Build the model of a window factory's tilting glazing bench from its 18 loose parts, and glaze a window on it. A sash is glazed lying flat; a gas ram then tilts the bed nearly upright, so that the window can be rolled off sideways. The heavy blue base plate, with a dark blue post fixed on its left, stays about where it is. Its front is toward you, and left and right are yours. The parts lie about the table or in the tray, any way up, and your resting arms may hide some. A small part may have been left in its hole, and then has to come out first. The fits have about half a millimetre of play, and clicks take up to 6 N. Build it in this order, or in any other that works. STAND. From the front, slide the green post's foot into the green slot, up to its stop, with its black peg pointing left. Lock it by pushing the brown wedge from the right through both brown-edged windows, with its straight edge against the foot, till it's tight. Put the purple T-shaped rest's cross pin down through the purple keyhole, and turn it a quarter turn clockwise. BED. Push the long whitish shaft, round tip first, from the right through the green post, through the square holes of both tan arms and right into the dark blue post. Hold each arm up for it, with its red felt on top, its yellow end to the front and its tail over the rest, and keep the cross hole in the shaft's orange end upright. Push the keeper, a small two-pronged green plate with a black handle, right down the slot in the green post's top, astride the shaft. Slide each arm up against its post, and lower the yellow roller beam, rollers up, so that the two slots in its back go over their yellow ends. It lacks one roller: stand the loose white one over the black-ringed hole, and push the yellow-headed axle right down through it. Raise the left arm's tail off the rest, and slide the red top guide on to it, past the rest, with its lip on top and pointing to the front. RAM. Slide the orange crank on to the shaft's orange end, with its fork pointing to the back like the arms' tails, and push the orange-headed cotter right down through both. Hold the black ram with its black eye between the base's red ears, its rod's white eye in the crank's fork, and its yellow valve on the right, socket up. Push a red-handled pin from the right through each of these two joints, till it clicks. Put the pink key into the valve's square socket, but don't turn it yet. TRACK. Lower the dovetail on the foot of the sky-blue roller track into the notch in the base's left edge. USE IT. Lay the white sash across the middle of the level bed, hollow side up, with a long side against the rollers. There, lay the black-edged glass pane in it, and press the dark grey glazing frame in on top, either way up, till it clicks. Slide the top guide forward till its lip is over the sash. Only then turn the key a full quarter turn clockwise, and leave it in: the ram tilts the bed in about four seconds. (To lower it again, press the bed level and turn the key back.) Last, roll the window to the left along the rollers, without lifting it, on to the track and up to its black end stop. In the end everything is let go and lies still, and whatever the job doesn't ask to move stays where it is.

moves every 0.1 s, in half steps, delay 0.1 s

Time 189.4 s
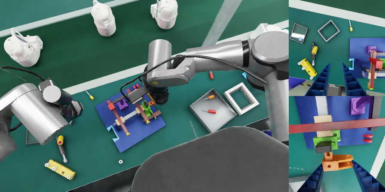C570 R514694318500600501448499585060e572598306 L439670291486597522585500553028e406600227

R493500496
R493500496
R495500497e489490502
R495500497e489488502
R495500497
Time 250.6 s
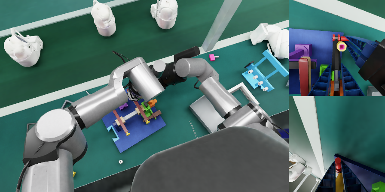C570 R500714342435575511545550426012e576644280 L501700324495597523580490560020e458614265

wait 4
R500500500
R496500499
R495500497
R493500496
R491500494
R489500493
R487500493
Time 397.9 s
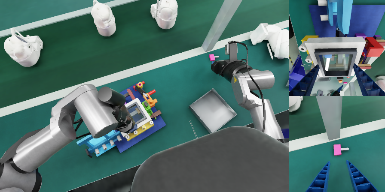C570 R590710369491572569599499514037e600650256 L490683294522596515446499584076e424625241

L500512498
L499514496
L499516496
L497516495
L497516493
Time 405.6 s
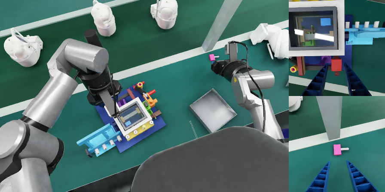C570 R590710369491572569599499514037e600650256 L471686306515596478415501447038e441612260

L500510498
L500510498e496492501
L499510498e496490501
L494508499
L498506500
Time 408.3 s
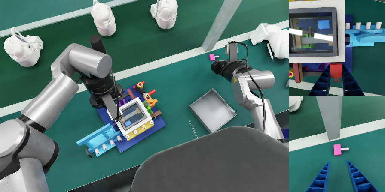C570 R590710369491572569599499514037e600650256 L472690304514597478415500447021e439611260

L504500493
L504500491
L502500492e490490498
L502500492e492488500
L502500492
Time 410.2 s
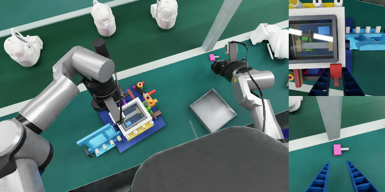C570 R590710369491572569599499514037e600650256 L473690302513597478415499447025e437610259

hold
L499488504
L496476507
L496468509
L496474509
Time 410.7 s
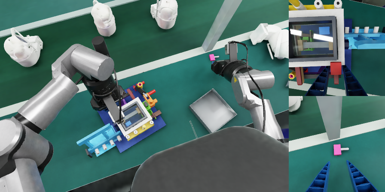C570 R590710369491572569599499514037e600650256 L473687302513597477415499447028e437608260

L496474509
L496472509
L495468511e497468505
L496474507e495470505
L494488507
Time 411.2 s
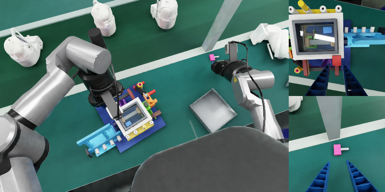C570 R590710369491572569599499514037e600650256 L473681303513596477415499447028e437604260

L497498503
hold
hold
R500508508
R498516516
R495520519
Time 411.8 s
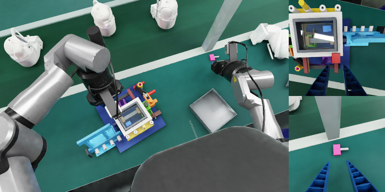C570 R590711370491572569599499513037e600650257 L472680304513597478415499447028e437603261

R495518521498502500500
R497510514
R494506515
R497514514
R495510511
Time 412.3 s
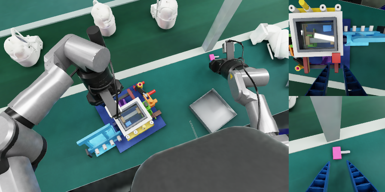C570 R590715374492573568599499512037e597649262 L472680304513597478415499447028e437603261

R495508511
R497508514
R497510514
R499506512
R500506510
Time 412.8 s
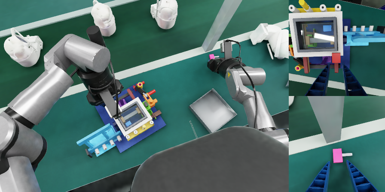C570 R589718376492573568599499512037e596648265 L472680304513597478415499447028e437602261

R498502508
R499498504
R500498502502498499462
R500498502502498499462
R500500500500500500476
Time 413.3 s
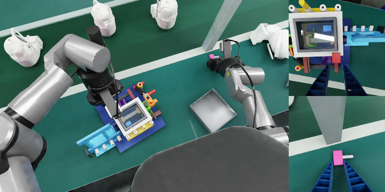C570 R589719377492572569599499513022e595648267 L472680304513597478415499447028e437602261

R500500500500500500479
R500500500500500500479
R502500500500500500479
R502488500
R500476500
R501480502
R504480501
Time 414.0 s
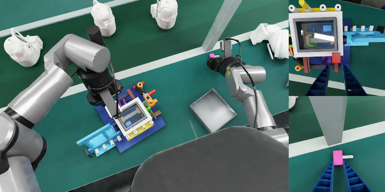C570 R589716377491572569599499513021e596648266 L472680304513597478415499447028e437602261

R504476499
R504480501
R504494501
hold
hold
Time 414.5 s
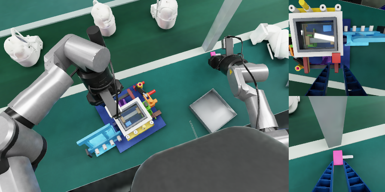C570 R589713377492572569599499513021e597648265 L472680304513597478415499447028e437602261

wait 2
R489494502500498502490e500500500
R453480499501490504490e501502496
R403458494504476511490e502504492
R357440481506464518490e501506488
R325428459506454520490e501506486
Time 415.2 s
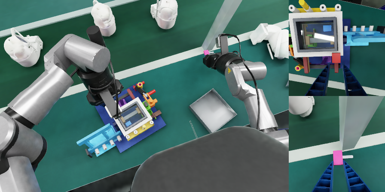C570 R576707376480570568597504524021e597648264 L472680304513597478415499447028e437602261

R296416430505446522490e502506484
R287406401505438524490e502506484
R292400372505434524490e500506482
R313398352507434524490e500506482
R340404342507438522490e502506482
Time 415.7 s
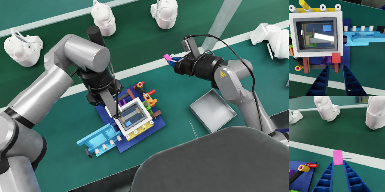C570 R525683354435559549569520569021e597649261 L472680304513597478415499447028e437602261

R377420348504446517490e502504484
R414438375503458513490e500504490
R450462423503474507490e500502492
R481486467501490502490e499502496
R494496490
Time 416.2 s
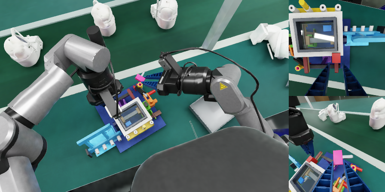C570 R502668325416549523538523590021e598650258 L472680304513597478415499447028e437602261

R497498495
R497498497
hold
hold
hold
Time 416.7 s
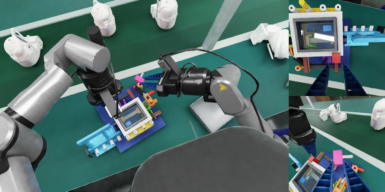C570 R501667324415548523537523590021e598650259 L472680304513597478415499447028e437602261

hold
R496462507510494500490e511486525
R487390513527482500490e528456572
R484368515531478499490e530444585
R492422508519488498490e515464551
R500482502505496497490
hold
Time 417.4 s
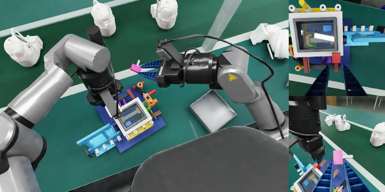C570 R499649326413545521528509596021e602643270 L472680304513597478415499447028e437602261

hold
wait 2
L494496507506506501500e493498496
L482488525520522503500e476494488
L467476544536540502500e458488476
L463466553542548506500e449486470
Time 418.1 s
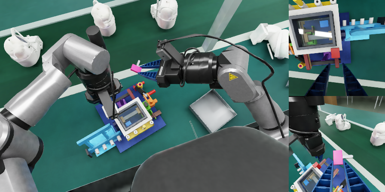C570 R499649326413546520527509596021e602642270 L470678308510599486410503457028e434602259

L466462550539544507500e457486472
L482470533528530504500e470490479
L491486512512512503500e486496491
hold
hold
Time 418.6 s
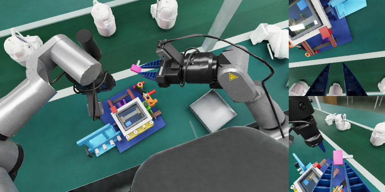C570 R499649326413546520527509596021e602642270 L464672316505600508402506484028e426599254

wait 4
L498502501502502500500e498502500
L494506509506508501500e497506495
L489512520512514503500e492512492
L486516532519522506500e487516487
L483518537525530508500e482522479
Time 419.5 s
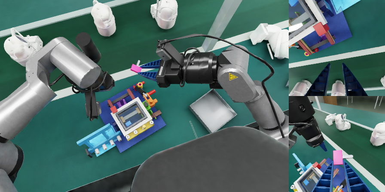C570 R499649326413546520527509596021e602642270 L463674319504599514400505493028e425601253

L482516543530536511500e479526475
L481514545534542514500e476530470
L487508546539548517500e475532466
L490500545542552522500e475532459
L497490540543556526500e475534457
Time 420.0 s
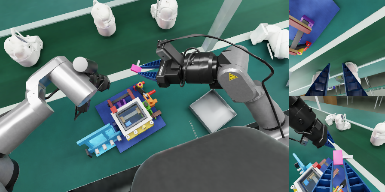C570 R499649326413546520527509596021e602642270 L458676332502590544406487530028e420608246

L506480534544558531500e476534453
L515472524547560536500e476532451
L525464514549562538500e477530448
L533458499548560542500e478526446
L542452489547558544500e482524446
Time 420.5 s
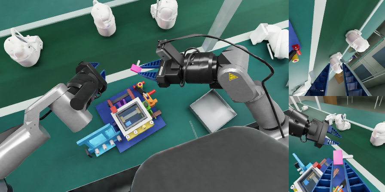C570 R499649326413546520527509596021e602642270 L462668339510565576445440558028e414616234

L551448475547558544500e484522445
L553448465547554544500e484518445
L555452455547548544500e487514448
L559456448543546543500e488512452
L558460444540542540500e492508455
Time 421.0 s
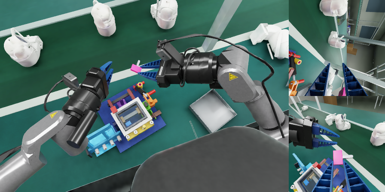C570 R499649326413546520527509596021e602642270 L476654332530536588505407536028e410620221

L549464446537534533500e493506461
L545472449532530530500e494504466
L537480455525524524500e496502472
L526484467519516517500e496502481
L515494481510510510500e499500487
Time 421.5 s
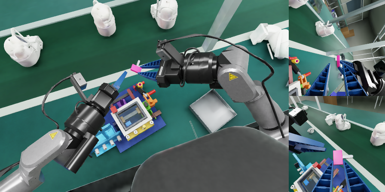C570 R499649326413546520527509596021e602642270 L488646320547521586537407502028e409622212

L506498493e499500496
hold
hold
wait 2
L504502507
L509504514500500498500
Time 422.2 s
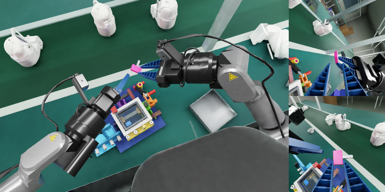C570 R499649326413546520527509596021e602642270 L489645318549520585540408498028e409622212

L510506517
L509506516499500498500
L509506514
L507506512
L508506510
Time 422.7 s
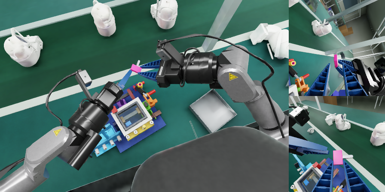C570 R499649326413546520527509596021e602642270 L491646322549519585539408498028e410624215

L506504510
L506504510
L506506510
L504504507
L503504507
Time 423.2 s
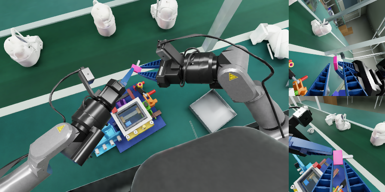C570 R499649326413546520527509596021e602642270 L493646324549519585538408498028e412625217

L503504507
L504506507
L504506507
L503506507
L503504507
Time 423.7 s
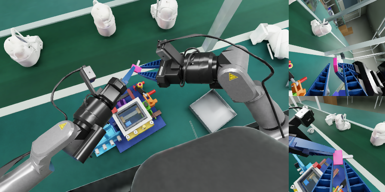C570 R499649326413546520527509596021e602642270 L493647326549519585538408498028e412625219

L503504507
L505504505
L505506505
L504506507
L503504507
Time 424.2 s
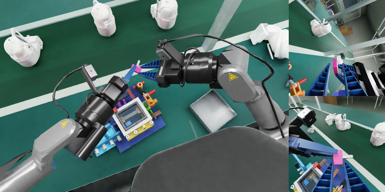C570 R499649326413546520527509596021e602642270 L494647327549519585538408498028e413626220

L503504507
L501504504
L501504502
L502504500498498500472
L502504500498498500472
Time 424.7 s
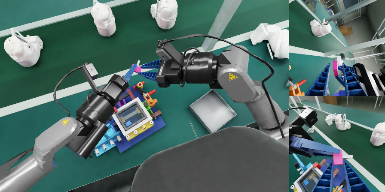C570 R499649326413546520527509596021e602642270 L494647328549519585539408498021e413626221

L502502499500500500485
L504500499500502500492
L504500499500502500492
L502500499500500500492
hold
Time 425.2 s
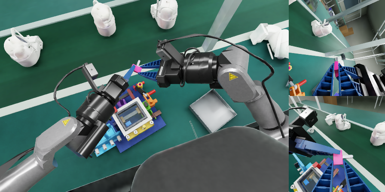C570 R499649326414546520527509596021e602642270 L494648328548519585539408499008e414626222

hold
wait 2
R500498500500500500514
R500500500500500500507
R500500500500500500505
L493504503
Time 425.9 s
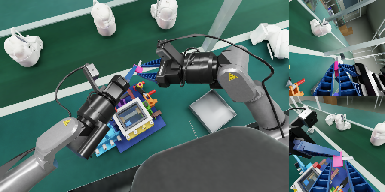C570 R499649326413546520527509596029e602642270 L495647328549519585538408499008e414626222

R509498498 L493504503
R515494497 L495502503
R519492498 L496502501
R519494496 L498500501
R517496496
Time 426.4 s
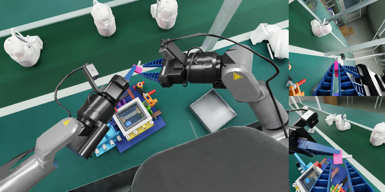C570 R502647325413546520527509596028e604642270 L495648328549519585538408499008e414626221

R515496497
R513496499
R513498499
R511498498
R511498498
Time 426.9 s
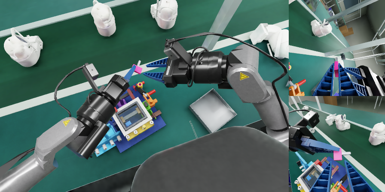C570 R504646325413546520527509596028e606641269 L495647328548519585539408499008e414626221

R511498498
R511498498
R509498498
R509498498
R509500498
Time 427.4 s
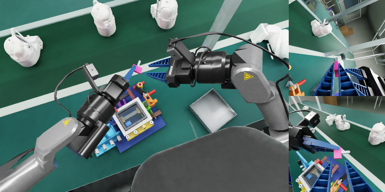C570 R506645324413546520527509596028e607640268 L495648328548519585539408499008e414626221

R509500498
R509498498
R509498498
R508498500
R508500500
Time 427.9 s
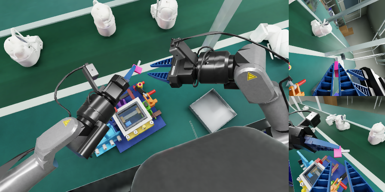C570 R508644324413546520527509596028e608640268 L495648328548519585539408499008e414626221

R509498498
R509500498
R506500499
R504502501
hold
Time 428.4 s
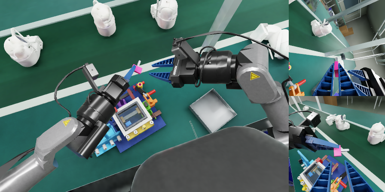C570 R509644324413546520527509596028e609640267 L495648328548519585539408499008e414626221

hold
R499498496499500504500e501502496
R489484487495498513500e501508488
R476466478489498528500e500514475
R472448477486502544500e499520461
R480434481482508553500e500524447
R495422495478514561500e499526440
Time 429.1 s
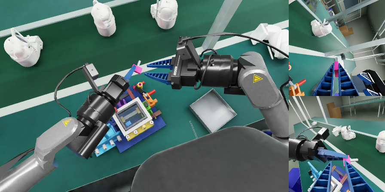C570 R504635320405525517523522595028e609642261 L495648328548519585539408499008e414626221

R519416517473522565500e497524434
R548424542468532567500e496522427
R576442563465540564500e495520423
R597470576462544559500e493516422
R615498582459548552500e492510426
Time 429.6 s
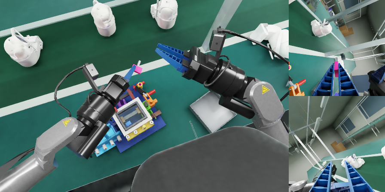C570 R514615328412476542521558579028e608648245 L495648328548519585539408499008e414626221

R623528580457548543500e491506430
R618546566459544534500e492502437
R604554549465538527500e494500447
R579548531473528518500e495498460
R547536517483516510500e495500476
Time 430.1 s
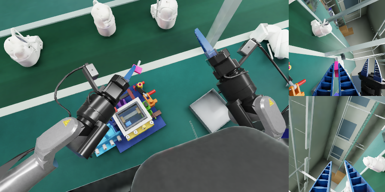C570 R542622345445472579521587545028e607649230 L495648328548519585539408499008e414626221

R521514507493508503500e496500489
R506504501
hold
hold
hold
